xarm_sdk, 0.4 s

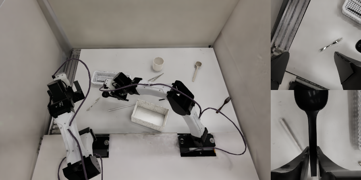R 268 155 71, 15 56 -81, 97 -24 1, 13. L 206 394 211, 68 30 -67, 40 -92 0, 92. Camera -173 53 951, 49 -1 -87, -2 -100 0
right.set_servo_cartesian([268.1, 154.8, 70.9, 179.0, -35.7, 76.8])
right.set_gripper_position(120)
left.set_servo_cartesian([205.5, 393.8, 210.9, -179.9, -48.0, 23.6])
left.set_gripper_position(850)

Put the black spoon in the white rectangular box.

right.set_servo_cartesian([269.2, 155.6, 75.9, 178.6, -36.2, 77.0])
right.set_gripper_position(0)
left.set_servo_cartesian([205.5, 393.8, 210.9, -179.9, -47.9, 23.6])
